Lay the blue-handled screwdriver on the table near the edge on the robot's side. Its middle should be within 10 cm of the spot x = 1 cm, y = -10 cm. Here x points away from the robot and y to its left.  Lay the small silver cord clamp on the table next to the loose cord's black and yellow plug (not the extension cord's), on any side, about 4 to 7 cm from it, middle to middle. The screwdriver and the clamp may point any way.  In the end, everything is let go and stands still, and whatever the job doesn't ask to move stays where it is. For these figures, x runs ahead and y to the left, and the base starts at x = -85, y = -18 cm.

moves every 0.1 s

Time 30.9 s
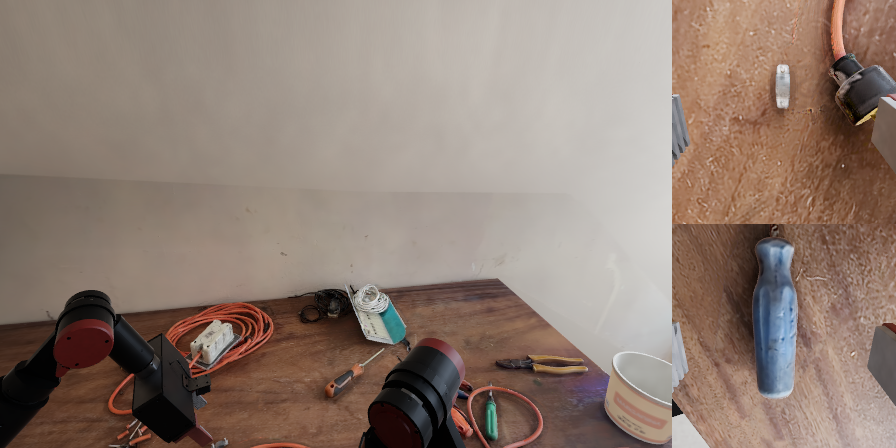C522 R500639302483598507535499594070e551621279 L440640352530594516545500411070e381614299 E500523

done
